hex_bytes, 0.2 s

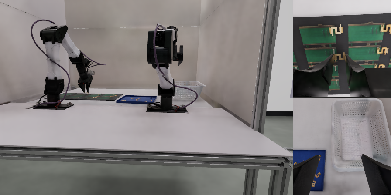R 149 -11 1114, 14 43 89, 99 0 -16, 94. L -445 185 1280, 7 86 50, 99 0 -13, 27. Camera 226, 0 18 98, 100 0 0

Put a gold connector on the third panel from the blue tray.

80080080080080080001A8008008008048097FACA1
